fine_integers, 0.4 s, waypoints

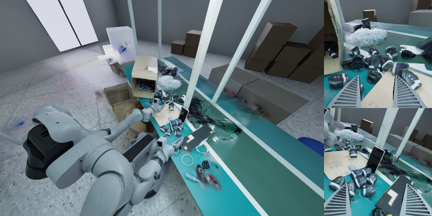R 356 -255 186, 92 1 -40, 14 -94 31, 119. L 666 30 107, 88 12 -47, 11 -99 -5, 74. Camera -2 -358 871, 59 33 -73, 50 -87 1
35592,-25533,18552,24451,4267,16104,11868,66609,3004,10670,-26057,-1046,-15620,7444

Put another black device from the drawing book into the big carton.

35592,-25533,18552,24451,4267,16104,11867,66409,-1054,10504,-26186,-1034,-15839,7616
